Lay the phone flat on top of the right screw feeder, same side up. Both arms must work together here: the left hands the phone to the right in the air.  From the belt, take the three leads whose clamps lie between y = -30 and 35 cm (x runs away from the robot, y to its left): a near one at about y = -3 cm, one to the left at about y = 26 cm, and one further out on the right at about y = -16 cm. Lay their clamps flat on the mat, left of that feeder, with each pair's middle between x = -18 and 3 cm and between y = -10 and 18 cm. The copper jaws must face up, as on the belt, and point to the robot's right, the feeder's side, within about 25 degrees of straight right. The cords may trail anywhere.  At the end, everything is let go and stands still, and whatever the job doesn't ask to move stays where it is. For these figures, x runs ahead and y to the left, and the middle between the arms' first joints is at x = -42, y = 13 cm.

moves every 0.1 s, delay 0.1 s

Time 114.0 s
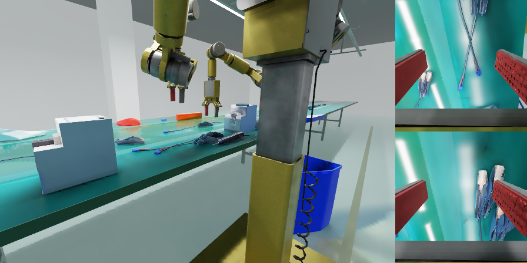C512 R519529495500600501562500421077e588471501 L475507439499600505554505416080e465473383

R498488518500499500505
R499497505
hold
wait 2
R498503506e501499502
R493511521499500502500e504497508
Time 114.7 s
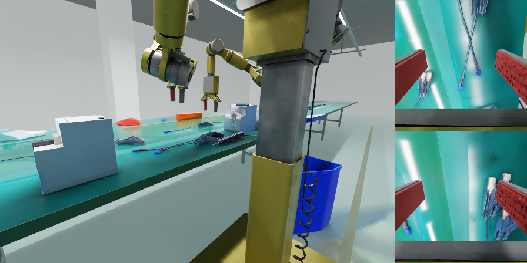C512 R518525502499600501563501422081e588466507 L475507439499600505554505416080e465473383

R488520541498501504500e509496514
R488527562499503505500e512494519
R490530578500504507500e515492523
R496529589501504508500e517490524
R504526592503504507500e517490522
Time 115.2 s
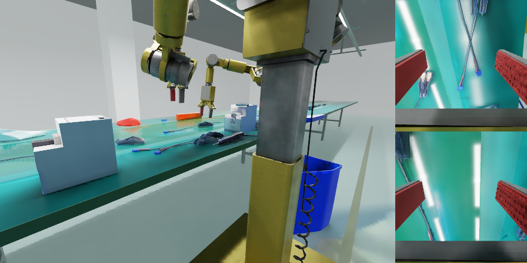C512 R512538531489599499561506421081e593464515 L475507439499600505554505416080e465473383

R511521585504504507500e515490519
R513515568504503506500e514493515
R511509543502502503500e508495509
R505503517e501496503
R501500503
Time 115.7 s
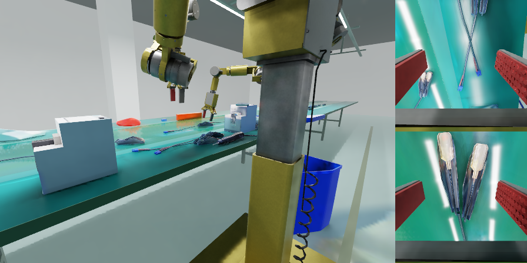C512 R517546565480598505556516419082e600460523 L475507439499600505554505416080e465473383

hold
hold
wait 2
R497504497501501500494
R495509493501501500494
R496508493500500500494
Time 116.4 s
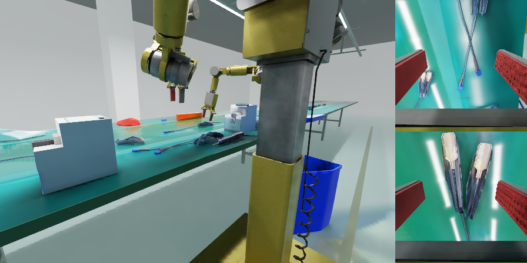C512 R515546565479598506555517418079e600460522 L475507439499600505554505416080e465473383

R497510497
R497513499
R498514500
R498511500
R499506500500500500460
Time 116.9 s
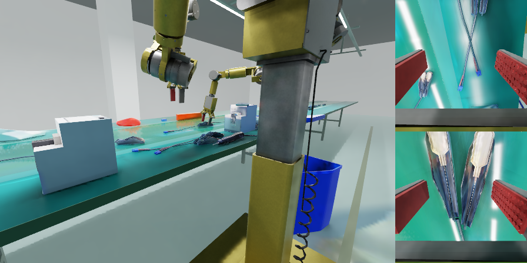C512 R514553563480598506555516418074e598461520 L475507439499600505554505416080e465473383

R499501500500500500460
R500500500500500500465
R500500500500500500471
R500500500500500500471
R500500500500500500471
